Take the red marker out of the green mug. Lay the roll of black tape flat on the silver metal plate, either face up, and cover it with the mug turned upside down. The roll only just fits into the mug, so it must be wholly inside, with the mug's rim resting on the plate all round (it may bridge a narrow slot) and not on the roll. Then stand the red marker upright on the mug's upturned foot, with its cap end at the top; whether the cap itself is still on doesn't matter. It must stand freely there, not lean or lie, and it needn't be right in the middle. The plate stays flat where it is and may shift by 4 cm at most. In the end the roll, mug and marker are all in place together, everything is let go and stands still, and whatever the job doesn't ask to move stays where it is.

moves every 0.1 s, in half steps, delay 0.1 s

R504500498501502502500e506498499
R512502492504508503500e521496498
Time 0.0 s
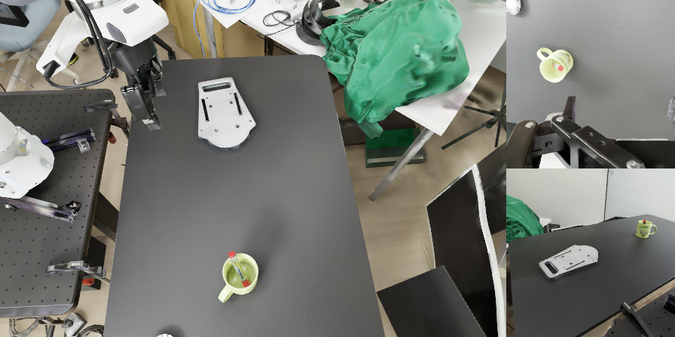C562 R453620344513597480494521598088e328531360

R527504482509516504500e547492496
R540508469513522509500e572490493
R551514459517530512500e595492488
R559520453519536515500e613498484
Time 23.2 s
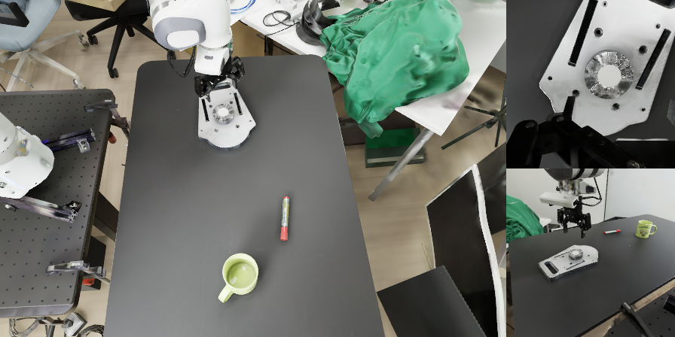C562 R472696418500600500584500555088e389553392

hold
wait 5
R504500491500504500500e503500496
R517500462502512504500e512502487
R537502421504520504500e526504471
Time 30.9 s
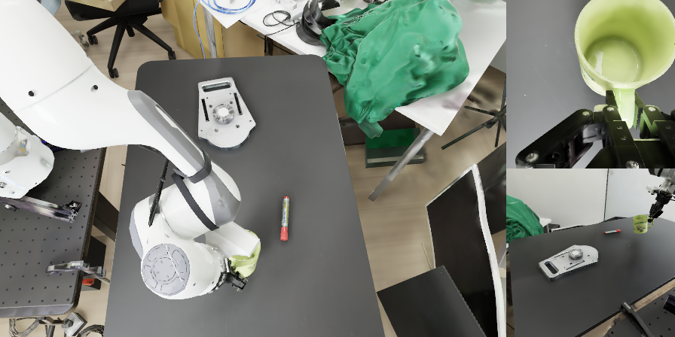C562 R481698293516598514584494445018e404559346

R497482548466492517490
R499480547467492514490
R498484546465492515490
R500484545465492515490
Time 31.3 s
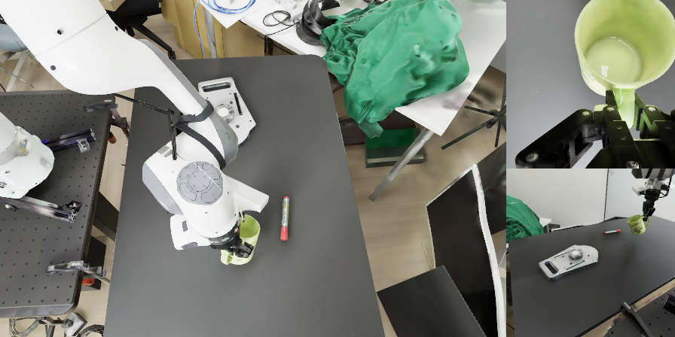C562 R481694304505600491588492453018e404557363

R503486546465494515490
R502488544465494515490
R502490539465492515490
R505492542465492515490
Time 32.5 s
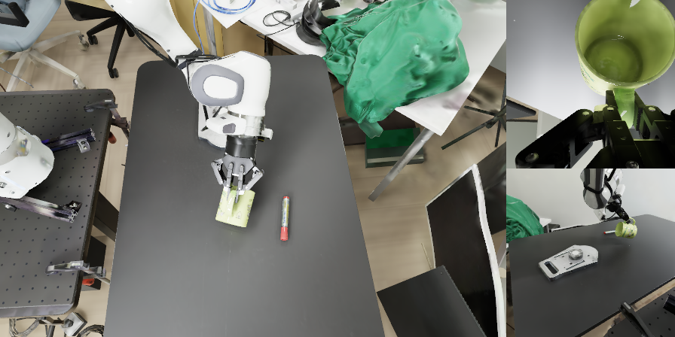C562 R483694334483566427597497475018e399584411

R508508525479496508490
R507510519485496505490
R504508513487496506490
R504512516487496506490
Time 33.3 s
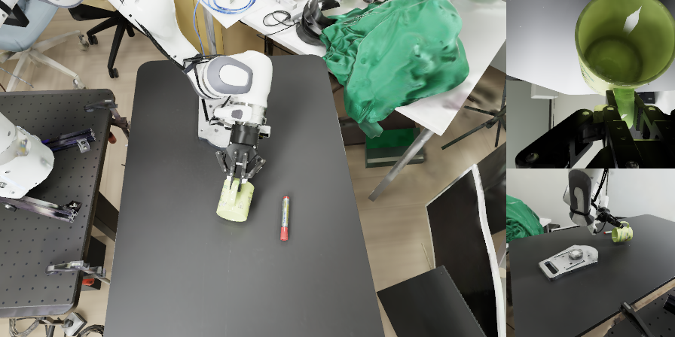C562 R483699342482552416598500479018e398598417

R504512500
R503510501
R503506501
hold
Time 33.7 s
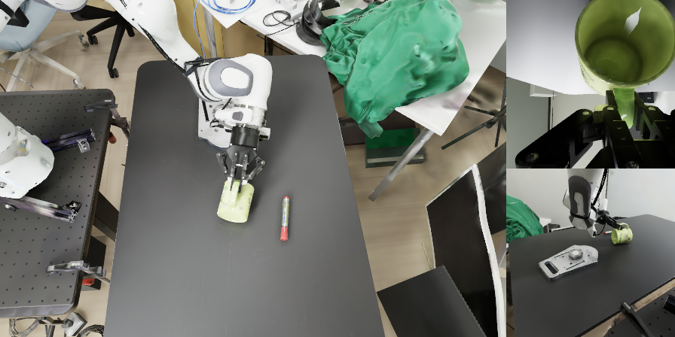C562 R484702342482551416598500479018e398600417

hold
hold
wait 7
R500500500500500500514
R500500500500500500513
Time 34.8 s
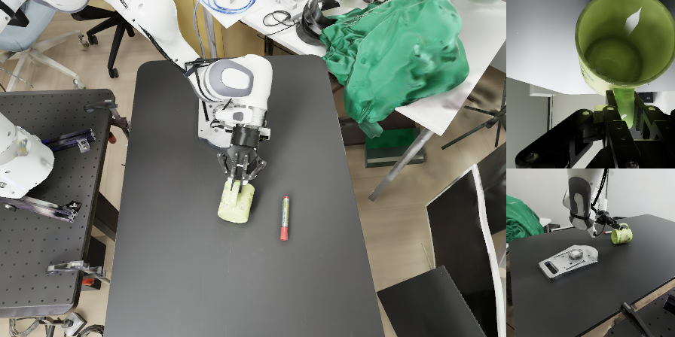C562 R484702342482550416598500480018e399599417

R499498498514500497513
R498500501530500494505
R496498497543502492500
R496498497541502493500
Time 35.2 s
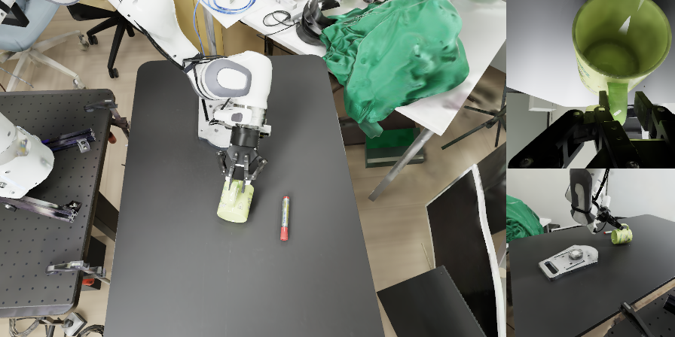C562 R484700341484564425598500479031e399591414

R498506501538500492500
R496506504538500490500
R495504503540500491500
R496500502540500491500
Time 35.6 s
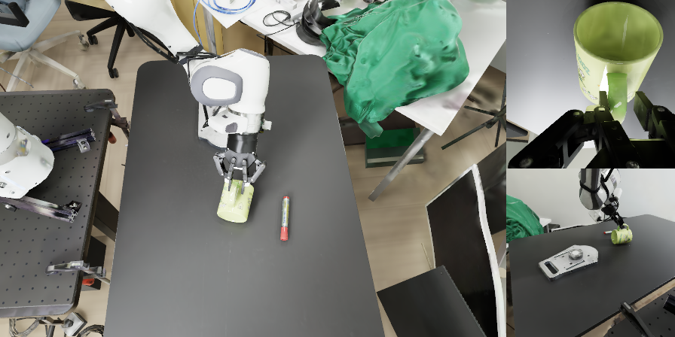C562 R484700342488583445598500479031e400576405

R500504500540500491500
R500506504538498492500
R500504504538498492500
R500502504540500491500
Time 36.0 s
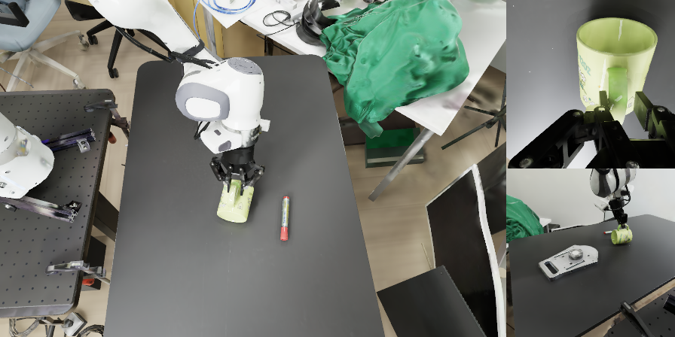C562 R484700341493595470598501479031e401565390

R500502504540500491500
R502502504539500489500
R503502505538500490500
R501502506538500490500
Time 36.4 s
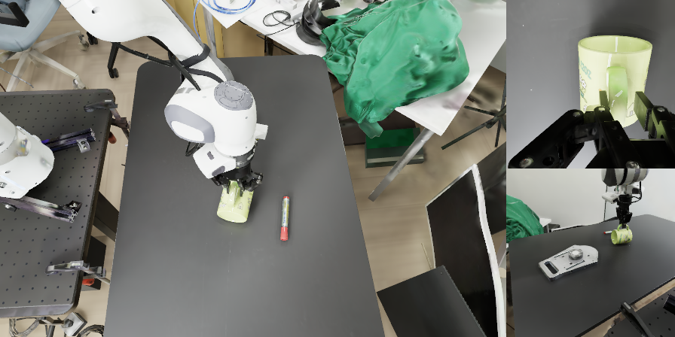C562 R483700341498600497598501479031e402558374

R503500505539500489500
R502498504539500489500
R504498503540500491500
R506498504538500492500
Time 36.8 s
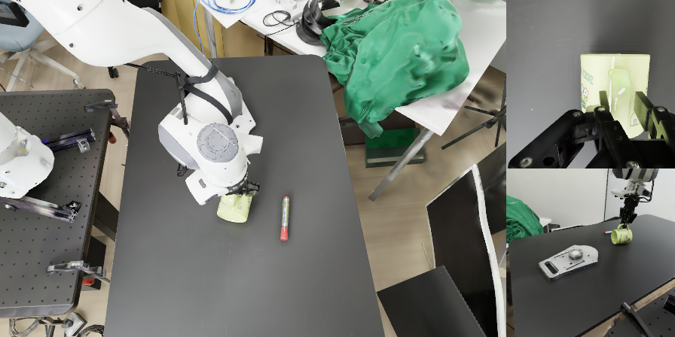C562 R483701341504597524598501479031e403556360

R509500504538500490500
R505502502538500490500
R505502502538500490500
R506500499538502490500
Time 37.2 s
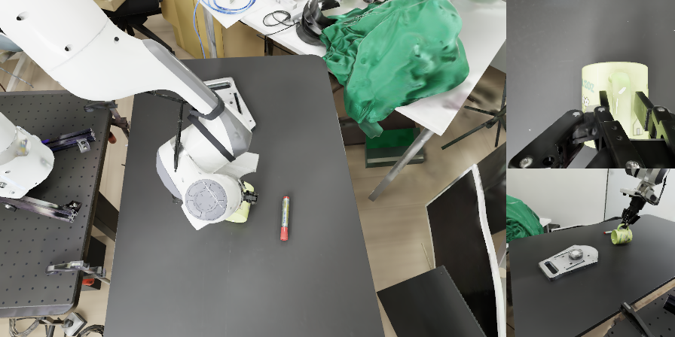C562 R483701342509586550598501480031e404559348

R507500501538502490500
R506502504538500490500
R507502501538500490500
R506502499538500490500
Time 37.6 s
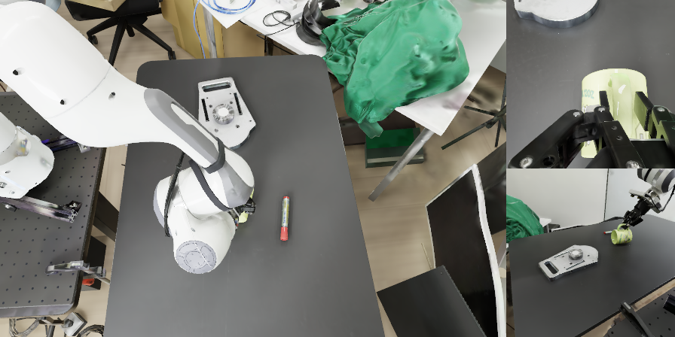C562 R483701342514571569598501480031e406564338

R506502499536502491500
R506504499537502493500
R507502501521500496469
R508500498505500497469
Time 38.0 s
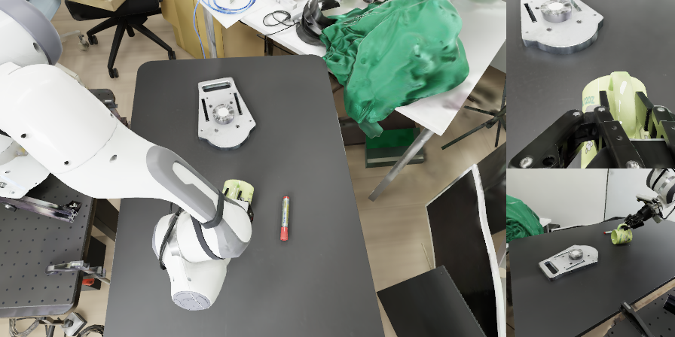C562 R483702342518548586598501479027e409573328

R507496501496500500473
R501498506498500501483
R498500501500500500483
R500498500500500500483
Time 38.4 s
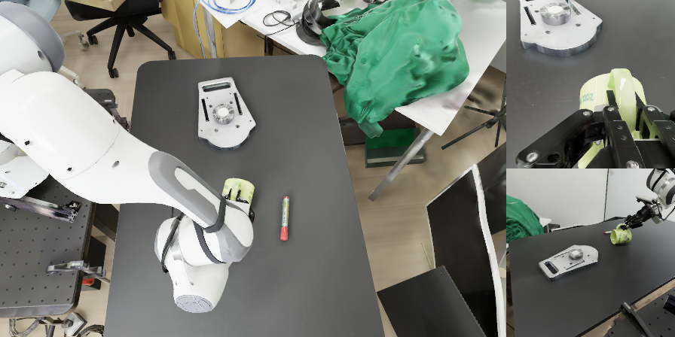C562 R484702342518550585598500479017e409574327

R500476500
R500452500
R503430501
R501430502
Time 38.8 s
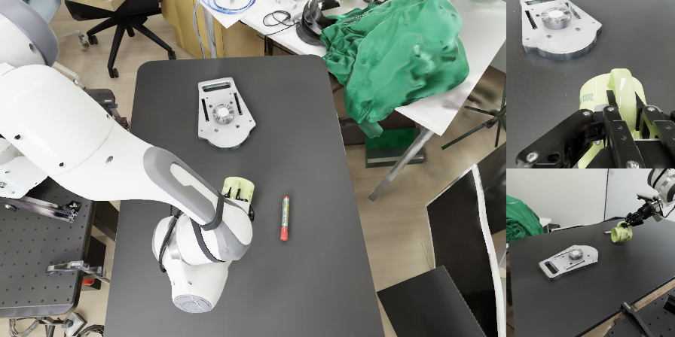C562 R484695341518550585598500479017e407571328

R498440501
R496442502
R499436503
R499434503
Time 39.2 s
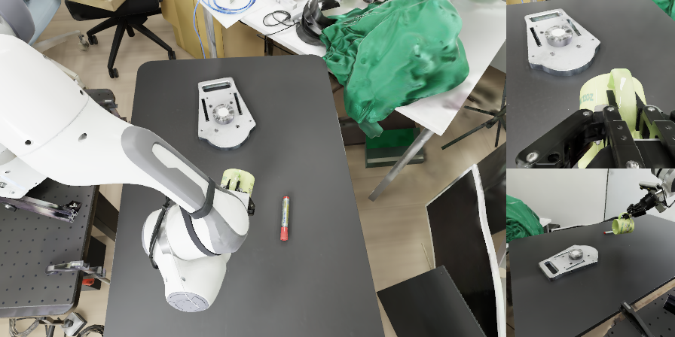C562 R484683341518550585598500479017e402563330

R499462503
R499488503
R499504503
hold
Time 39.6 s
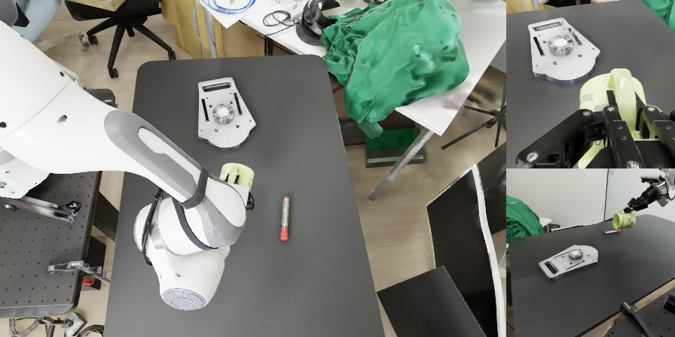C562 R483679342517550585598501480017e400560331

R504492500
R503494501
hold
hold
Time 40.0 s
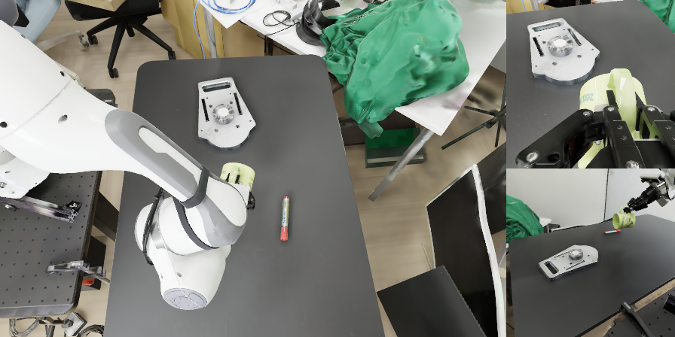C562 R484678342517550585598500480017e400560331

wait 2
R497502504499500503490e499498503
R491510518495494507490e504498512
R481520538490488516490e508498525
R473530558485482523490e513496540
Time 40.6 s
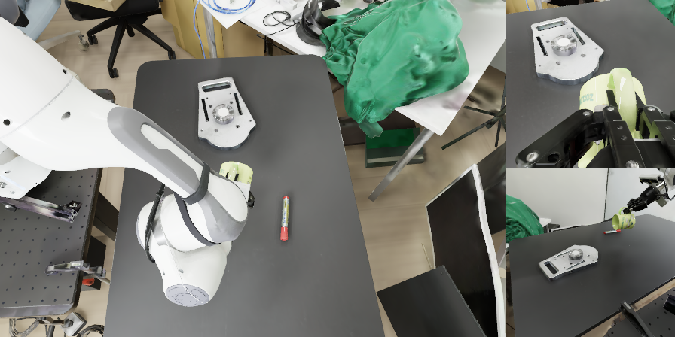C562 R482680345511553584598505483017e401560334

R465536569479476529490e516496550
R456540569471474532490e514496560
R453540571462472532490e513494570
R452538569457470530490e510492578
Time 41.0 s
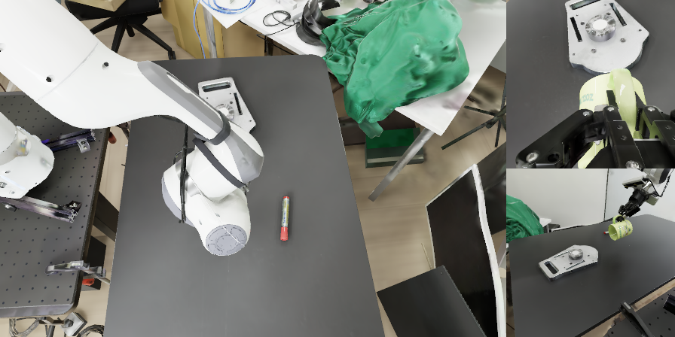C562 R474688360483568572597526498017e404559346

R452536564450468530490e506494584
R457534557445468523490e501496587
R468528552440468514490e494496590
R478518554440468505490e486494592
